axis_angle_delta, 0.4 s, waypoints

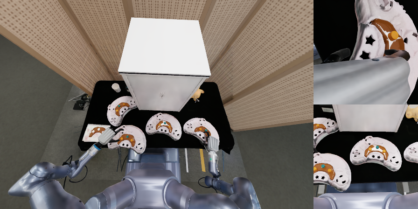R 261 -439 48, 42 37 -83, 88 -41 26, 71, tips 4 91 125, -6 149 141, -14 88 86, -30 82 72, -47 87 67. L 271 250 128, 1 -58 -82, 89 -37 28, 74, tips -14 93 131, -8 152 141, 8 84 88, 24 83 75, 41 91 65. Camera 222 -24 901, 37 -1 -93, 0 -100 2

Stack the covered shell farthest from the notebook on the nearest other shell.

right position: 0.2 -0.1 0.4; rotation: -0.40 -0.92 0.05 0.9; gripper: 2.7; thumb: 0.0 0.0 0.0; index: 0.0 0.0 0.0; little: 0.0 0.0 0.0
left position: 0.0 0.0 0.0; rotation: 0.63 -0.27 -0.73 0.1; gripper: 8.0; thumb: 0.0 0.0 0.0; index: 0.0 0.0 0.0
